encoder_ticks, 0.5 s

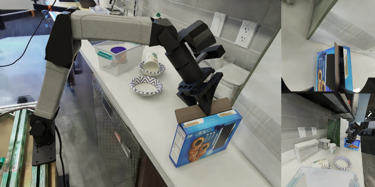R joints -20 112 111 -47 9 -34, 452 -216 138, 57 -37 -73, 4 -88 48, 53. Camera 111 -522 463, 35 75 -56, 92 -37 9
1824,3324,3315,1512,2152,1656,53

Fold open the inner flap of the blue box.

1797,3335,3316,1516,2124,1638,52
